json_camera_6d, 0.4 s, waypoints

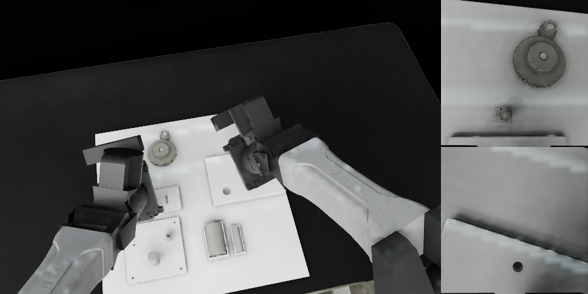R 64 67 785, -20 9 98, 88 -43 22, 0. L -139 108 752, 1 -18 98, 97 -24 -6, 10. Camera 763, 0 -46 -89
{"right": {"position": [0.064, 0.067, 0.785], "rotation": [-0.440, -0.898, -0.011, 0.875, -0.431, 0.220], "gripper": 0.000}, "left": {"position": [-0.139, 0.108, 0.752], "rotation": [-0.242, -0.955, -0.172, 0.970, -0.235, -0.057], "gripper": 0.010}}

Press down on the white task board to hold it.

{"right": {"position": [0.064, 0.067, 0.785], "rotation": [-0.440, -0.898, -0.011, 0.875, -0.431, 0.220], "gripper": 0.000}, "left": {"position": [-0.138, 0.099, 0.753], "rotation": [-0.252, -0.950, -0.185, 0.968, -0.245, -0.062], "gripper": 0.000}}
